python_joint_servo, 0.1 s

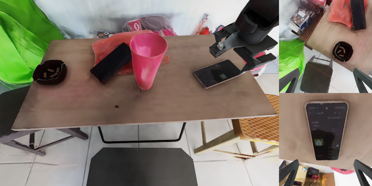R joints -88 52 94 -100 -76 63 87, 504 -267 78, 8 -16 -98, 93 37 1, 99. L joints 85 -74 -68 80 104 -47 -84, 539 413 229, 29 -41 -86, -82 -57 -1, 99. Torso joints 168. Base. Camera 218 21 361, 49 0 -87, 1 -100 1
right.servo_j([-1.544, 0.900, 1.642, -1.738, -1.330, 1.103, 1.525])
right.gripper.move(0.099)
left.servo_j([1.488, -1.291, -1.195, 1.398, 1.813, -0.827, -1.469])
left.gripper.move(0.099)
torso.move(0.168)
base.move(0.000, 0.000, 0.000)

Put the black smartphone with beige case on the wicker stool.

base.move(0.010, 0.001, 0.000)
